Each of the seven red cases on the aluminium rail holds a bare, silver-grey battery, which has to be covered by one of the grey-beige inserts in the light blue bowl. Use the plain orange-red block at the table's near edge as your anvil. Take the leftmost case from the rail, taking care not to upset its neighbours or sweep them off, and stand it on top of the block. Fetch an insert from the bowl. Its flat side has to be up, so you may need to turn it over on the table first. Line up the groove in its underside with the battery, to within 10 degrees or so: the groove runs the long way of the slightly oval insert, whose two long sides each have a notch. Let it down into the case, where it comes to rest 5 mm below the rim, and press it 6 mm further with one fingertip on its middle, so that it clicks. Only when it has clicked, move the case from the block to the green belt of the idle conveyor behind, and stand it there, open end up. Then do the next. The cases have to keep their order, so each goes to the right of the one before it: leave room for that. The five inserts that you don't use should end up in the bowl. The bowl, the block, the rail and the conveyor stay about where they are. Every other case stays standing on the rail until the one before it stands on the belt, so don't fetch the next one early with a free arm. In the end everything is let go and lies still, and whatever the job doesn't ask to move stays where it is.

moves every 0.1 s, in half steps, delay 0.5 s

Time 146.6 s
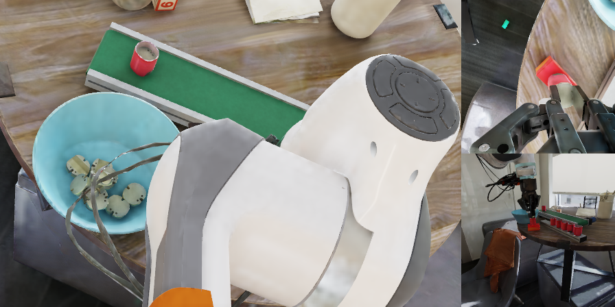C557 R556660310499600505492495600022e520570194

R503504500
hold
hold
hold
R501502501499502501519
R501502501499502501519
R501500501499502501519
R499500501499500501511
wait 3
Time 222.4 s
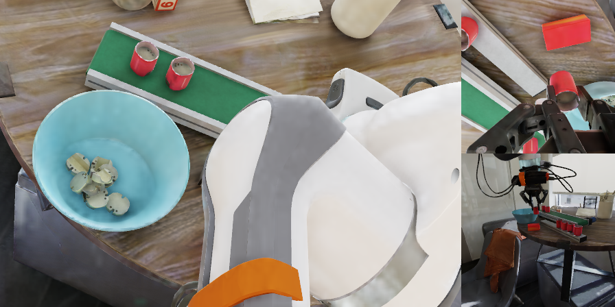C557 R553652323484596522418500442029e520571198

R495508602497486497490
R495512599499486499490
R500510579499488499490
R502514572499488499490
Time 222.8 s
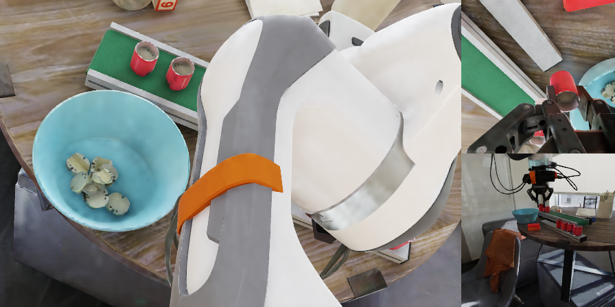C557 R551651337483596521421499439029e519576211

R502516566499490499490
R502512552500490500490
R500518548501492499490
R500520542501492499490
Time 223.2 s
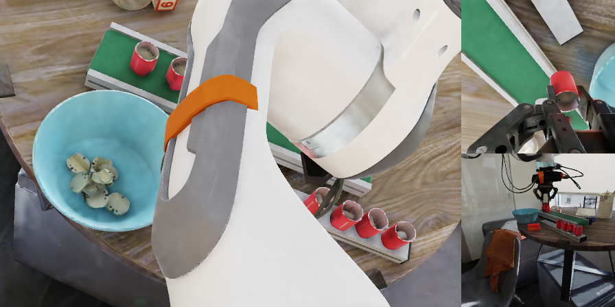C557 R548652349482596520424499436029e519581222

R502518535499492499490
R502518530500492500490
R503520525500494500490
R503520520500494500490
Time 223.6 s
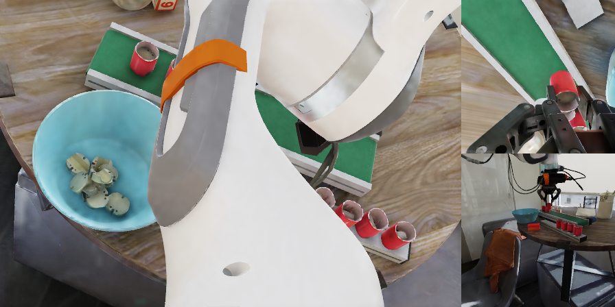C557 R548654356482596519425499434029e520586229

R503520517500494500490
R503520514501494499490
R503518514501494499490
R503518514501494499490
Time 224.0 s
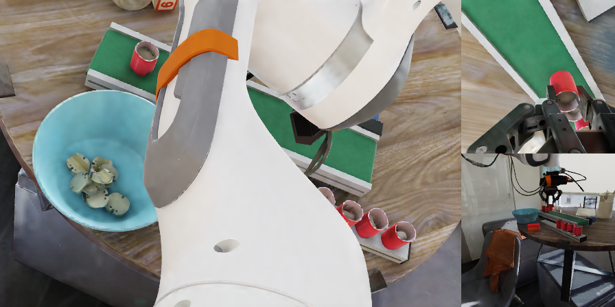C557 R547656359482597519425499434029e520589232

R503516514503494500490
R503512514503494500490
R503510514504494499490
R504508516504494499490
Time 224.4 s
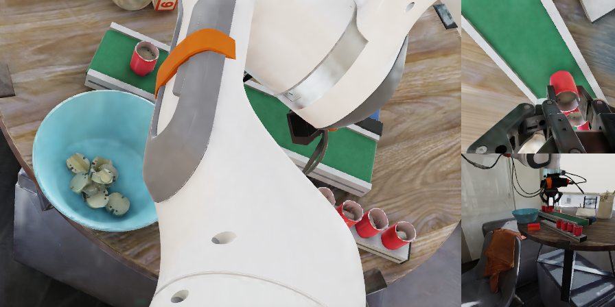C557 R547658359482597518425498434029e520590233

R503508514504494499490
R503508514504494499490
R504506513
R504504510
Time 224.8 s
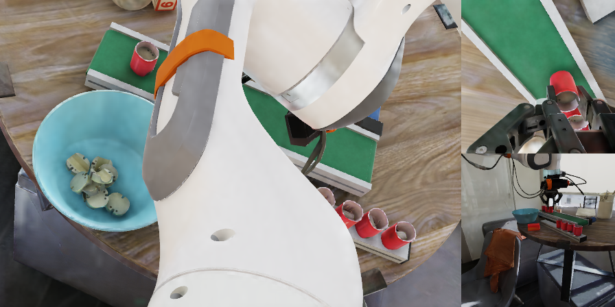C557 R547659359482597518425498434029e520590233

R503502506
R501498504
R500498503
hold
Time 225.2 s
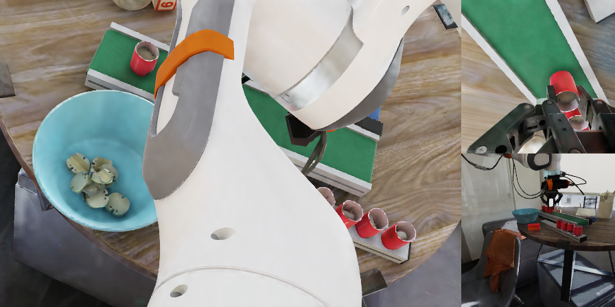C557 R547660360482597518427499432029e520590234

hold
hold
hold
R499504499
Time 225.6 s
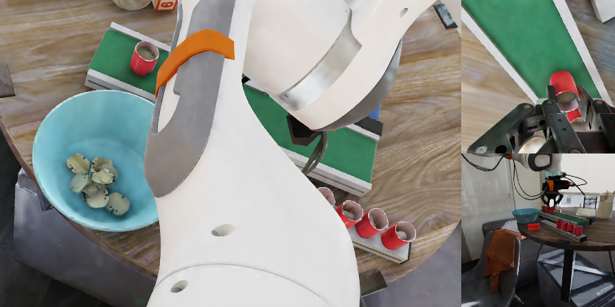C557 R548660361482597519427500431029e520591234

R499506499
R499506499499502501518
R499504499500502500518
R501502499500502500518
R500500497500502500511
R500502497
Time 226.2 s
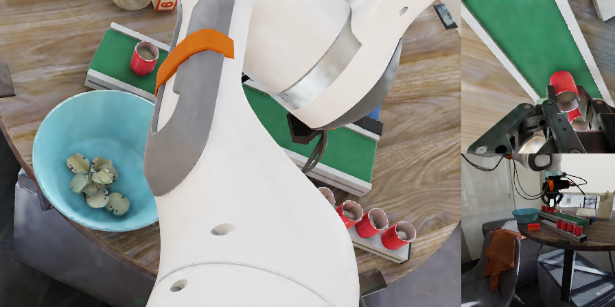C557 R548661361482597519427500431029e520591234

hold
hold
hold
hold
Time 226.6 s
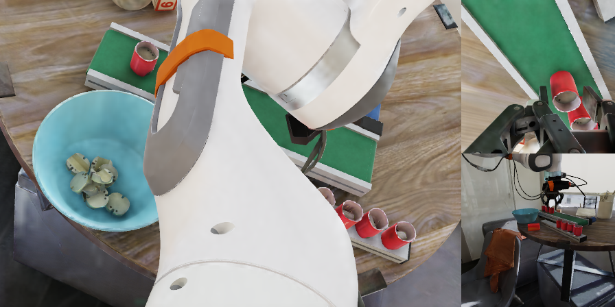C557 R548661361482597519427500431047e520591235

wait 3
R499490496
R500482494
R503464492
R506448489
R513440482497498500500
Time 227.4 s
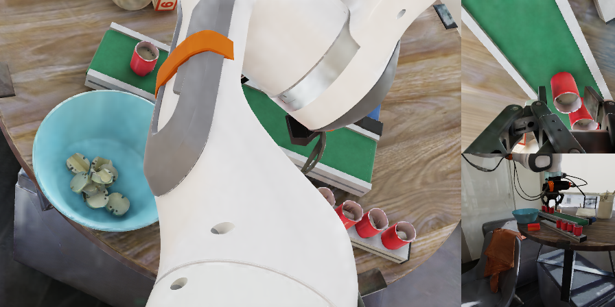C557 R548662361482597519427500432047e520591234

R520436474494498497500
R539444457489500494508
R558452445483504489508
R573464432482504485506
R580474427482504485500
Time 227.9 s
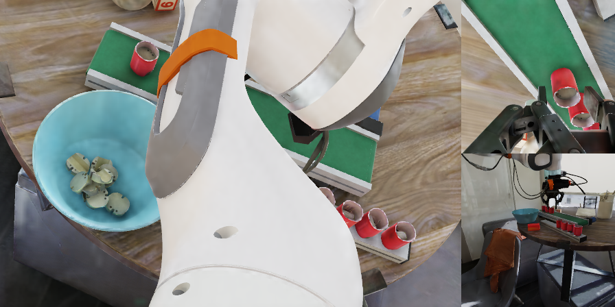C557 R548657361482596521426501432047e521590233

R580480425482504485500
R580488422480504486500
R579496418480504486500
R573500420483504486500
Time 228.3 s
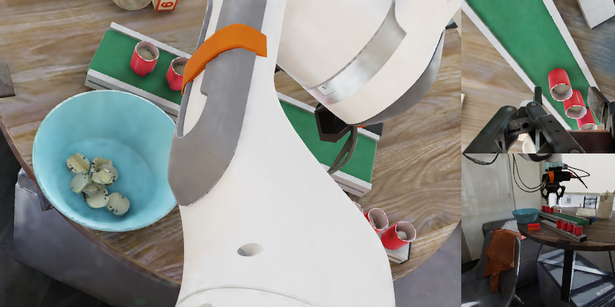C557 R554650355484597517425499433055e522589231

R572506419483502486500
R570508418482502487500
R552506430484500490500
R548508435487498493500
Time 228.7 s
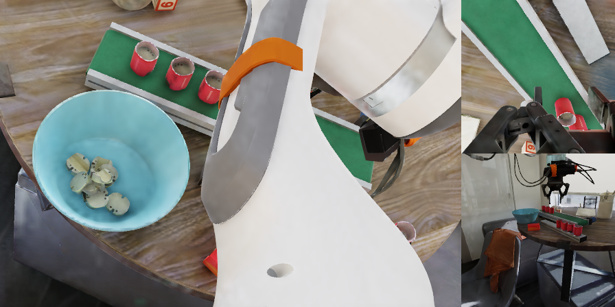C557 R566649347490599511423499436055e524587229

R544510439489496492500
R535506448490496493500
R532508453493496493500
R528510460494496494500
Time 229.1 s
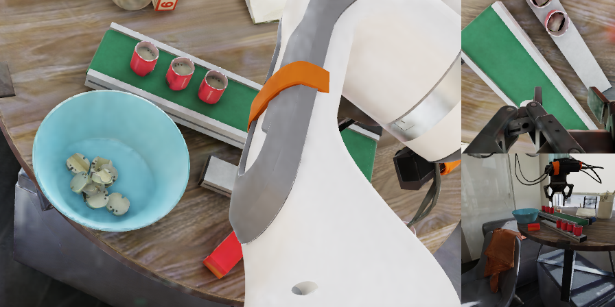C557 R577651338496600506421500439055e525586228

R525508466494494494500
R524510470496494493500
R521510476497494494500
R518508476497494494500
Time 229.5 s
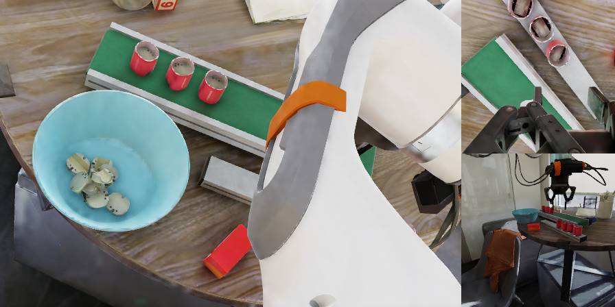C557 R581653333497600502420499440055e526585226

R515508479497494494500
R514510480497494494500
R513504482497494494500
R511504483497494494500
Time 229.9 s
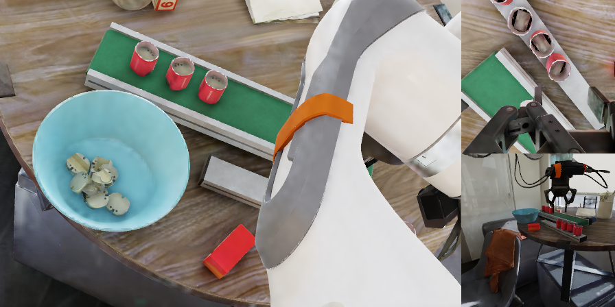C557 R584656330497600501420498440055e526585225

R510502484497494494500
R510500484497494494500
R508496486499494496500
R508494486499494496500
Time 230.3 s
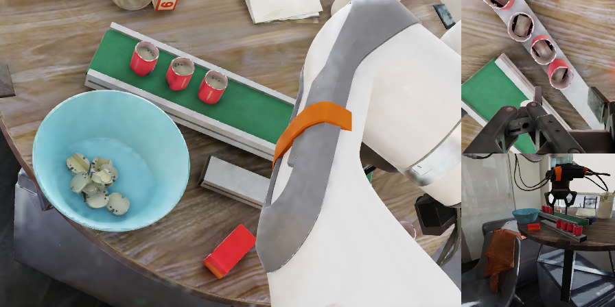C557 R584658330497600501420498441055e526584225

R508492486499494496500
R508492486499494496500
R508492489499494496500
R504494493
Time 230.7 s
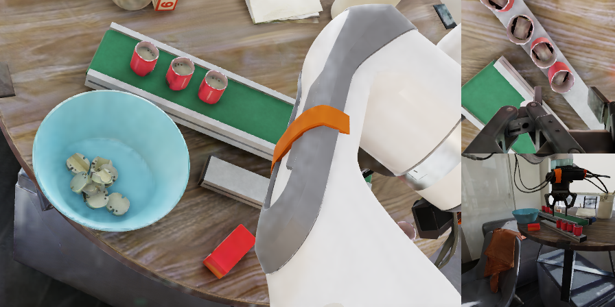C557 R585659329498600501420498441055e526584225

R501498496
hold
hold
hold
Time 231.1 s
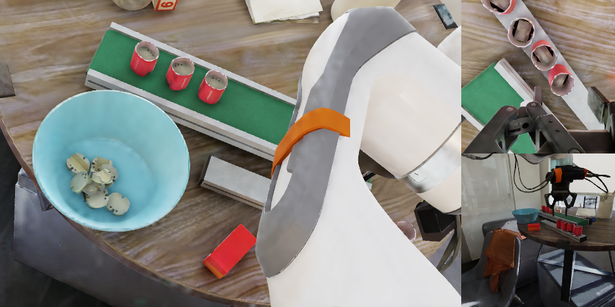C557 R585659328499600500421499439055e526584224

hold
hold
hold
hold
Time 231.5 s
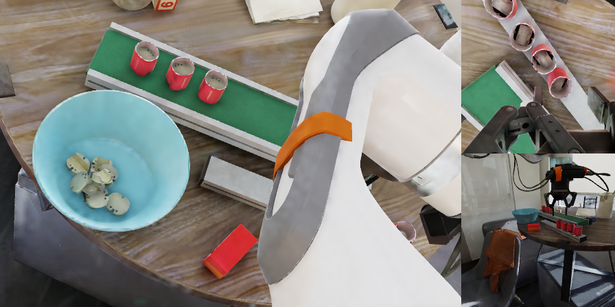C557 R586658328499600500421499438055e526583224

R501506501
R501514501
R499524501
R499530501
R499526501
R499524501
R500522503
